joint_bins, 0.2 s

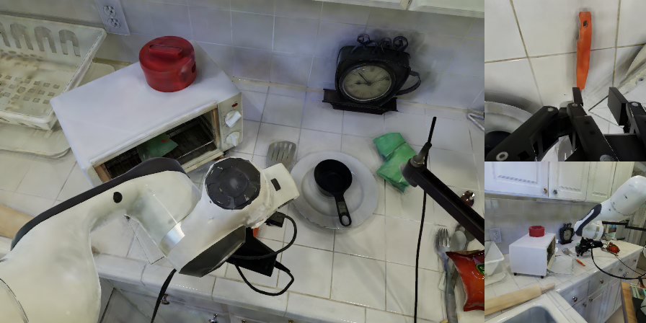R joints 68 38 -89 -141 66 146 -30, 479 -226 72, 27 -18 -95, 61 79 2, 33. Camera 158 -102 792, 53 -17 -83, -33 -94 -2

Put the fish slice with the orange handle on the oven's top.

128 129 128 128 128 129 128 98
